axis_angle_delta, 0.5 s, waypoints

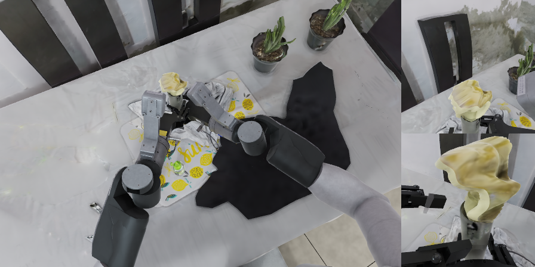R 578 -33 147, 81 46 -37, 50 -87 0, 37. L 543 -9 224, 74 -52 -42, -58 -82 0, 57. Camera 194 68 973, 31 -14 -94, -42 -91 0

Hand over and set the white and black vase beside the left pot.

right position: -2.3 -10.0 0.1; rotation: 0.02 0.05 -1.00 5.9; gripper: 0.0
left position: -5.1 5.3 1.3; rotation: -0.14 0.97 0.22 0.2; gripper: 5.8
